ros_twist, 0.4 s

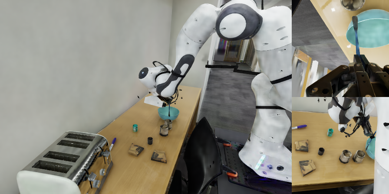R 498 -231 196, -25 -67 -70, 96 -28 -7, 7. Camera 240 706 607, 39 -85 -37, -90 -43 2

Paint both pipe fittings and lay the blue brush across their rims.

twist: {linear: {x: 0.000, y: 0.001, z: 0.000}, angular: {x: 0.00, y: 0.00, z: 0.00}}
gripper: {position: 0.000}
